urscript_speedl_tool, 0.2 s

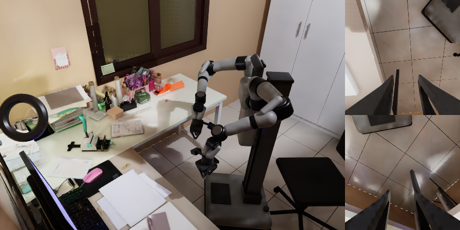R 144 991 1222, 0 100 0, -26 -1 -97, 35. L 167 971 890, 0 100 0, 83 0 56, 35. Base. Camera 1111, 0 56 83, 100 0 0

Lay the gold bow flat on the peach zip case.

speedl(in_tool([0.000, 0.000, 0.000, 0.00, 0.00, 0.00]), a=5) # right
rq_move(155) # right
speedl(in_tool([0.000, 0.000, 0.000, 0.00, 0.00, 0.00]), a=5) # left
rq_move(153) # left
set_base([0.049, 0.000, 0.02])
